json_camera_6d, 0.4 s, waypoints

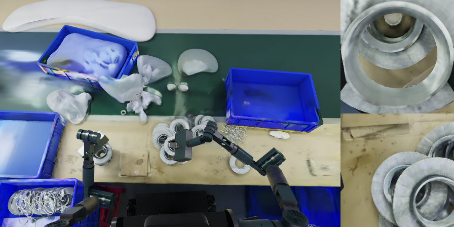R 2 198 1145, -57 32 75, 8 -90 44, 80. L -396 214 1187, 0 43 90, 64 -69 33, 67. Camera 1282, 0 -43 -90
{"right": {"position": [0.002, 0.198, 1.145], "rotation": [-0.815, -0.310, -0.490, 0.078, -0.896, 0.438], "gripper": 0.080}, "left": {"position": [-0.396, 0.214, 1.187], "rotation": [-0.765, -0.581, 0.277, 0.644, -0.692, 0.328], "gripper": 0.067}}

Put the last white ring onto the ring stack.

{"right": {"position": [0.002, 0.198, 1.145], "rotation": [-0.814, -0.311, -0.491, 0.078, -0.896, 0.437], "gripper": 0.080}, "left": {"position": [-0.418, 0.222, 1.218], "rotation": [-0.839, -0.495, 0.226, 0.544, -0.762, 0.351], "gripper": 0.062}}
